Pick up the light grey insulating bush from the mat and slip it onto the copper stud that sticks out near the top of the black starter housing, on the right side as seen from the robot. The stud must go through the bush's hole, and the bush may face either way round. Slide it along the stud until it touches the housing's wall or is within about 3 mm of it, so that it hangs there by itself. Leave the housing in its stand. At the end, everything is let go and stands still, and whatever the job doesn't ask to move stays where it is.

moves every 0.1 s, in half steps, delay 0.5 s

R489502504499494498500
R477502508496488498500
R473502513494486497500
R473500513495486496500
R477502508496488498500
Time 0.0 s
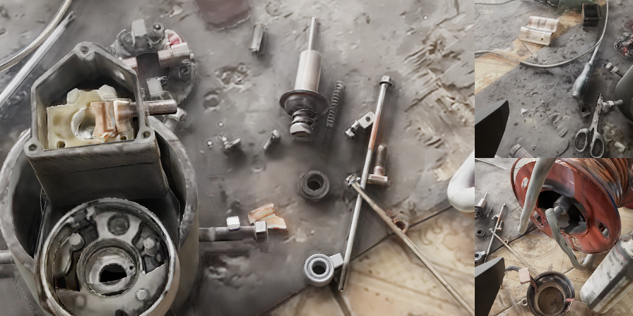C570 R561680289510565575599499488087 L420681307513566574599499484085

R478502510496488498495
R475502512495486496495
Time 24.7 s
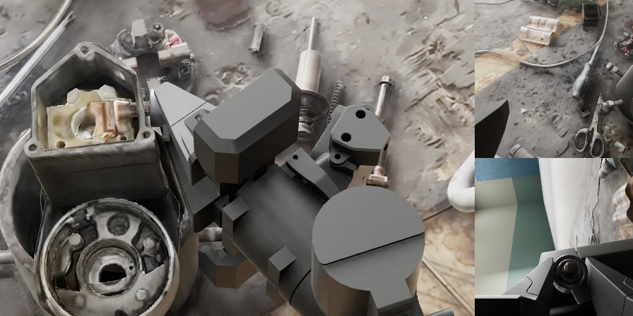C570 R488686334437513576499598482019 L420681307513566574599499484085

R500500500500500500521
R500500500500500500520
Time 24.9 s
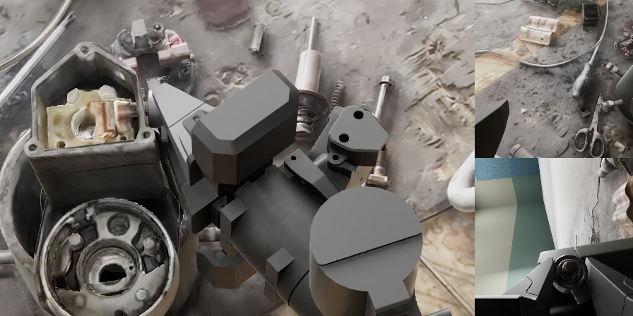C570 R488687334437513576499598482019 L420681307513566574599499484085

hold
hold
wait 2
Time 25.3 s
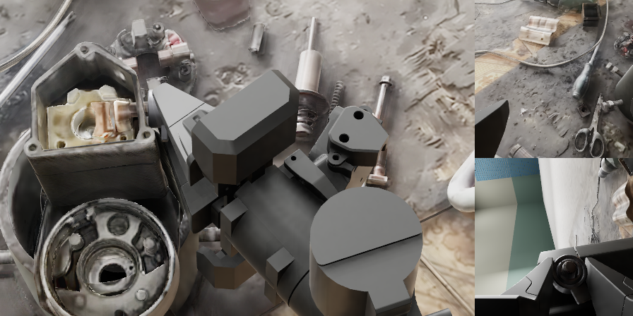C570 R488687334437513576499598482029 L420681307513566574599499484085

hold
R504498491
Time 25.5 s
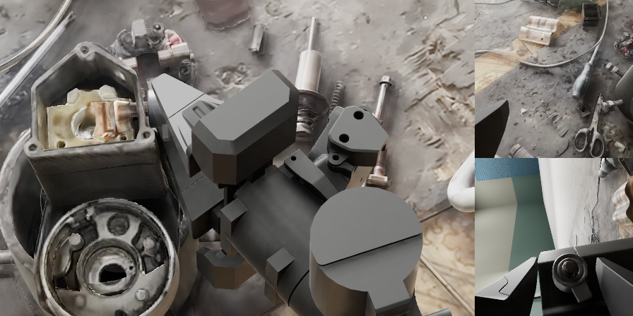C570 R488687334437513576499598482039 L420681307513566574599499484085

R509498483
R511496480
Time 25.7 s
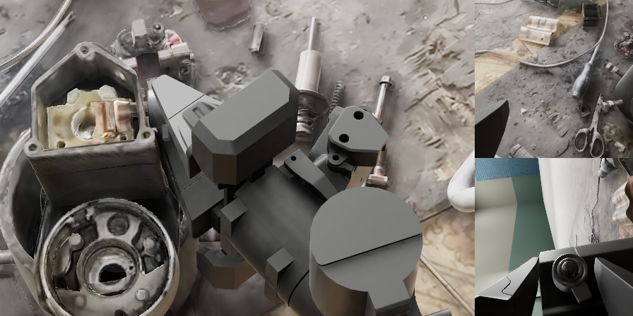C570 R488687334437513576499598482038 L420681307513566574599499484085

R510496481
R509496483
R506498490
R504498491
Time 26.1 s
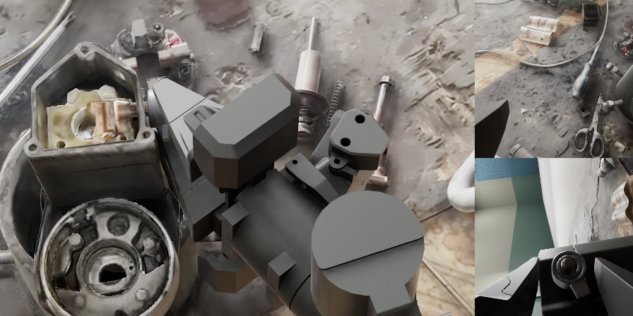C570 R488687334437513576499598482038 L420681307513566574599499484085

R506498490
R507496489
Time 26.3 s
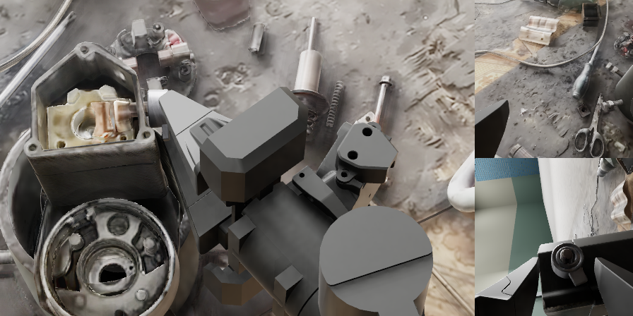C570 R489686331437513576499598482038 L420681307513566574599499484085

R507498489
R503498489
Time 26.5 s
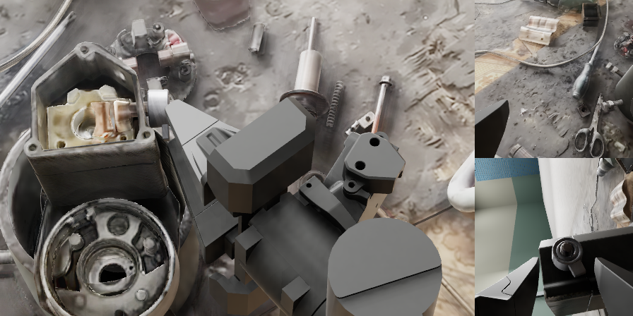C570 R490686330437513576499598482038 L420681307513566574599499484085

R504498491
R505496493
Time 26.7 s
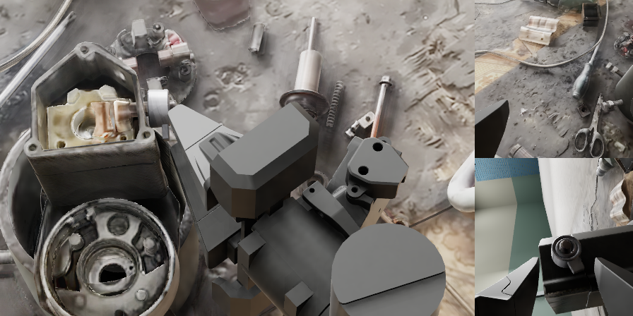C570 R490686329437513576499598482038 L420681307513566574599499484085

R507498492
R505498493
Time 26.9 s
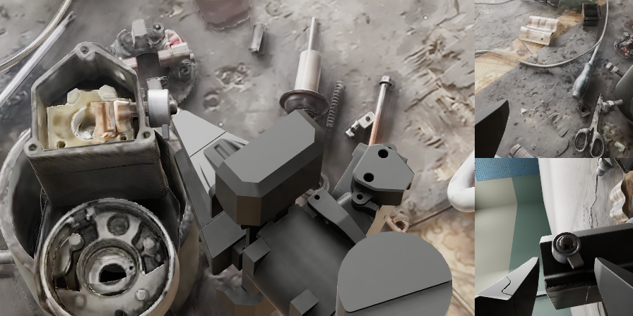C570 R491685328437513576499598482038 L420681307513566574599499484085

R502498492
R504498491
